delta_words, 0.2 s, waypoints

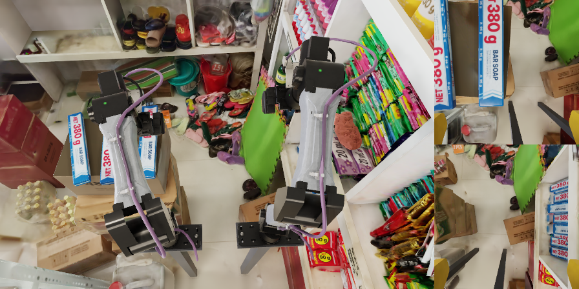R 190 563 480, -4 88 48, 100 0 7, 93. L -228 627 448, -3 89 45, 100 -2 10, 93. Camera 870, -1 85 53, 100 1 0

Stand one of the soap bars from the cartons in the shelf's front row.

L left 39 down 128 away 21 tipaway 24 cw 1 tipleft 3
